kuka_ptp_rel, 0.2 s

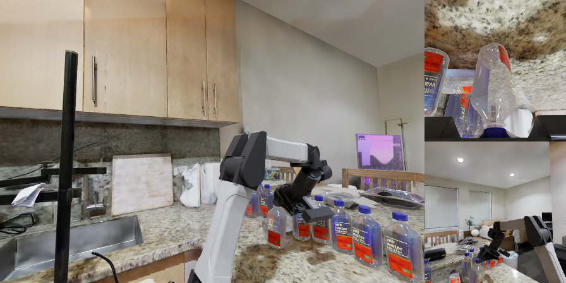R joints 1 113 105 -74 -37 105, 407 146 178, 10 61 -79, -98 18 1, 26. Camera -128 -317 376, 48 87 6, 88 -48 -3

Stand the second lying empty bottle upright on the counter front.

PTP_REL {A1 -0.08, A2 -0.09, A3 -1.39, A4 1.12, A5 0.07, A6 -0.05}
GRIP(0.0)
